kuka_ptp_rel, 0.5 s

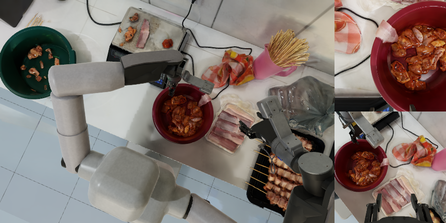R joints 11 123 25 -99 62 66 79, 343 -273 408, 39 35 -85, 73 -68 6, 55. L joints -130 11 126 -86 -71 50 -57, 419 11 157, 2 -5 -100, -100 0 -2, 69. Camera 190 -41 1078, 11 4 -99, 38 -93 0

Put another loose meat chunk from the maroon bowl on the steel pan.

R: GRIP(55.6)
L: PTP_REL {A1 0.40, A2 -2.60, A3 -1.72, A4 -9.33, A5 -0.06, A6 -3.98, A7 5.40}
L: GRIP(70.4)
